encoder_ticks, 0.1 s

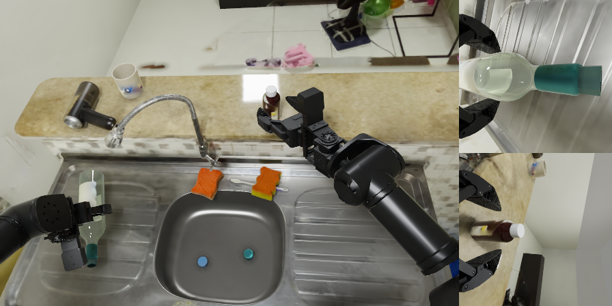R joints -68 -17 56 -70 -60 25 -11, 762 35 391, 84 48 -24, 50 -87 0, 75. L joints -124 65 -157 -77 -48 -23 -17, 526 566 165, 46 17 -87, -34 94 0, 76. Camera 97 10 1067, 59 15 -80, 10 -99 -11
1276,1852,2684,1248,1370,2333,1918,75,634,2788,263,1170,1506,1784,1852,76

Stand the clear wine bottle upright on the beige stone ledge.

1265,1831,2697,1219,1348,2339,1901,75,612,2795,261,1165,1501,1775,1845,35
